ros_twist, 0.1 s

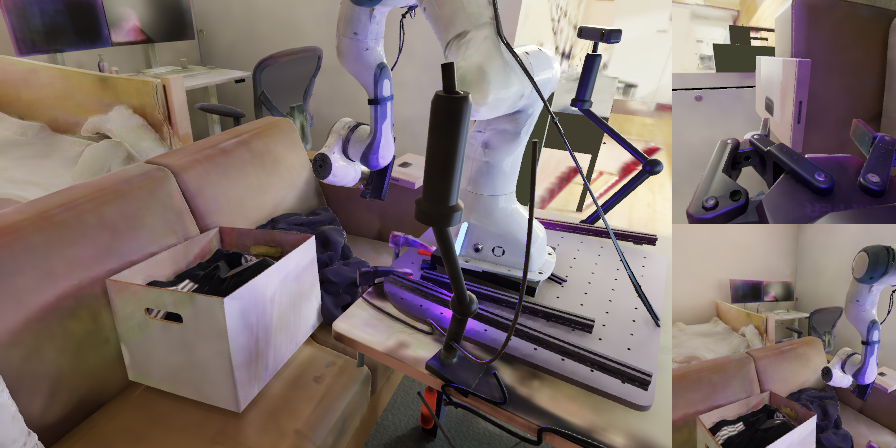R 401 -344 296, -6 -92 -39, 1 39 -92, 88. Camera -207 801 817, 51 -72 -47, -82 -57 0

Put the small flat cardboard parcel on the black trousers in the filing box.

twist: {linear: {x: -0.002, y: 0.003, z: 0.004}, angular: {x: 0.00, y: 0.00, z: 0.00}}
gripper: {position: 0.088}
